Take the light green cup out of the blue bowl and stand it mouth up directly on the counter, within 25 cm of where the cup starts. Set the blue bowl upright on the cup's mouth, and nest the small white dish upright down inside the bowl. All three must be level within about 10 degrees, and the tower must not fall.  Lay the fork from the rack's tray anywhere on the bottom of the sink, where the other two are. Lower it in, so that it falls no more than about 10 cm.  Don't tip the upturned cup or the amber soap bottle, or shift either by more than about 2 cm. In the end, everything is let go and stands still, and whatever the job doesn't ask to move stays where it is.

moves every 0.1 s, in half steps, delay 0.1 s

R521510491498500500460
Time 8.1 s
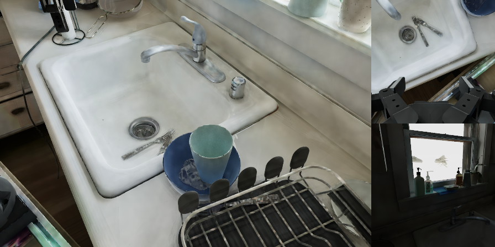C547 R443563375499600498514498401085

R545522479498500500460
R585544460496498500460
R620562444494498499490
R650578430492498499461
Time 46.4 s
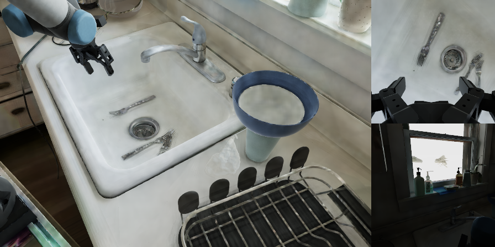C547 R430635433524597494587476458085

R500408498
R500440498
R500466500
R500480500
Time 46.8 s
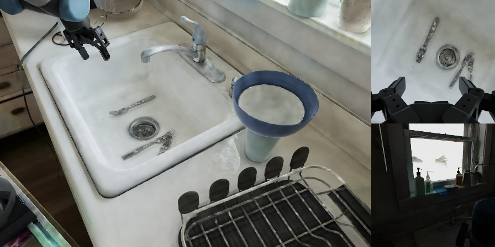C547 R430623432524597494587476458084

R502488500
R502492500
R502494500
hold
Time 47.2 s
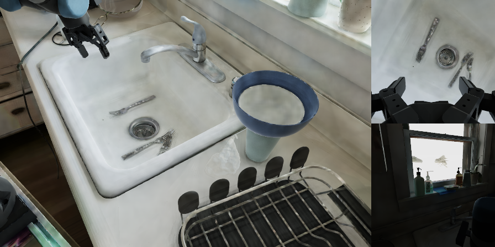C547 R430621432524597494587476458084

hold
hold
hold
hold
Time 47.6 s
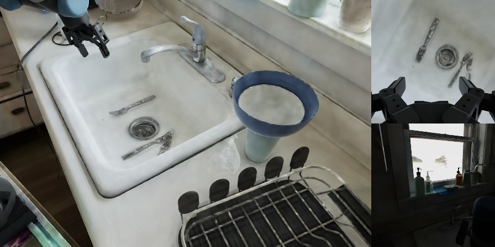C547 R430621432525597495587476458084

hold
hold
hold
hold
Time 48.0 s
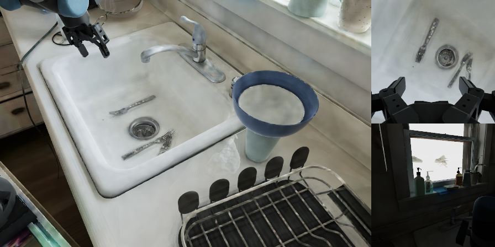C547 R430621432525597495587476458084

hold
hold
hold
hold
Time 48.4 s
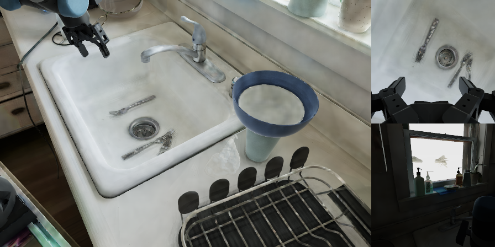C547 R430621432525597495587476458084

hold
hold
hold
hold
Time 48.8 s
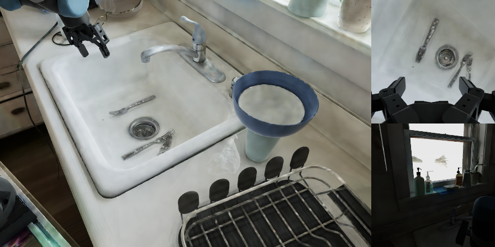C547 R430621432525597495587476458084

done
